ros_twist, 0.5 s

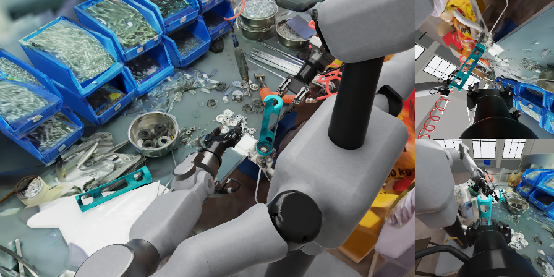R 235 -188 204, 13 81 -58, 99 -16 0, 38. L 323 -65 192, 27 -93 -25, 78 37 -50, 65. Camera -71 542 1016, 39 -49 -78, -78 -62 0

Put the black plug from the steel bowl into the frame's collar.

right_twist: {linear: {x: 0.000, y: 0.000, z: 0.000}, angular: {x: 0.00, y: 0.00, z: 0.00}}
right_gripper: {position: 0.038}
left_twist: {linear: {x: 0.126, y: 0.044, z: 0.004}, angular: {x: 0.02, y: 0.72, z: 0.73}}
left_gripper: {position: 0.056}
